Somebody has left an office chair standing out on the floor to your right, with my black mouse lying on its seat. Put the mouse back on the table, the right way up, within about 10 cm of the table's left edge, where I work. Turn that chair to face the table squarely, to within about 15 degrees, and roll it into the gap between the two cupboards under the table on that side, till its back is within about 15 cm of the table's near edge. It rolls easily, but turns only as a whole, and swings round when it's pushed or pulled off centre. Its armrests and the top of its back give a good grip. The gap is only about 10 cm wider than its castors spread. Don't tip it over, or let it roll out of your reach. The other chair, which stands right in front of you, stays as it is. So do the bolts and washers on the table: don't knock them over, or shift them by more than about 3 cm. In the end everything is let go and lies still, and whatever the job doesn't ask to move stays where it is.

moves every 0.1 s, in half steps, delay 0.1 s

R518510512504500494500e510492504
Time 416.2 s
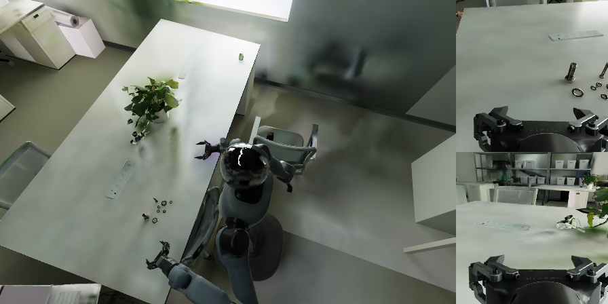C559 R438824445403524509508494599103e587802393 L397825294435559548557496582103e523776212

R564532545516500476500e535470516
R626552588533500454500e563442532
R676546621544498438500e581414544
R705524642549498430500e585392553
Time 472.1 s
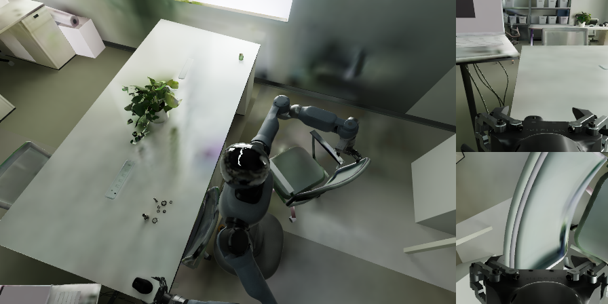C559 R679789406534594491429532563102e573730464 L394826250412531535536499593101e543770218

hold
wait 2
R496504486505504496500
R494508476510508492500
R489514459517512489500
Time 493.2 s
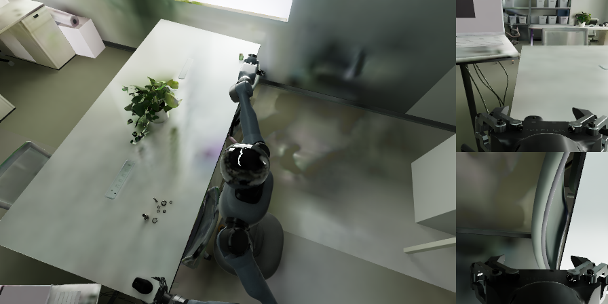C559 R557788598520579558404505527102e518707468 L394826250412531535536499593101e543770218

R503502497e508494499
R497504499
R502504499
R502504499
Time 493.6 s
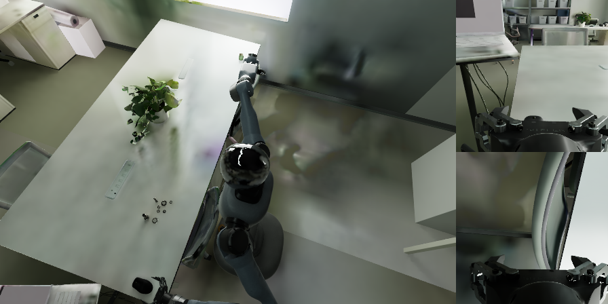C559 R557788597520579558404505527102e518705468 L394826250412531535536499593101e543770218

hold
hold
hold
hold
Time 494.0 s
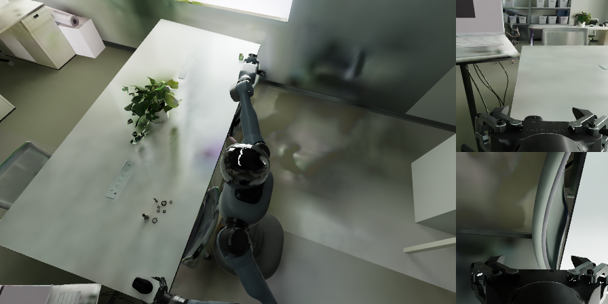C559 R557788597520579558404505527102e518706468 L394826250412531535536499593101e543770218

hold
hold
hold
hold
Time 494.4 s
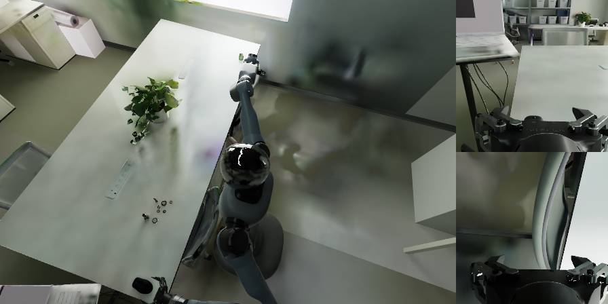C559 R557788597520579558404505527102e518706468 L394826250412531535536499593101e543770218

hold
hold
hold
hold
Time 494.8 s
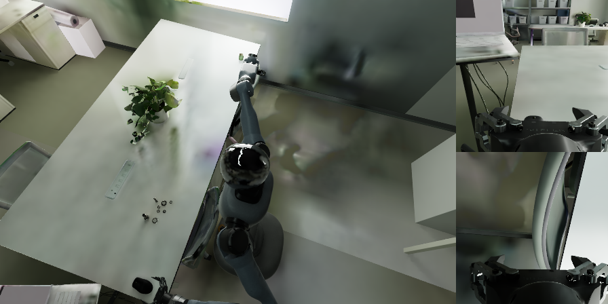C559 R557788597520579558404505527102e518706468 L394826250412531535536499593101e543770218

hold
hold
hold
hold
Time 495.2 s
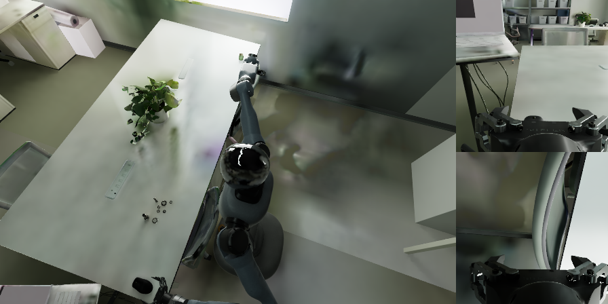C559 R557788597520579558404505527102e518706468 L394826250412531535536499593101e543770218

done
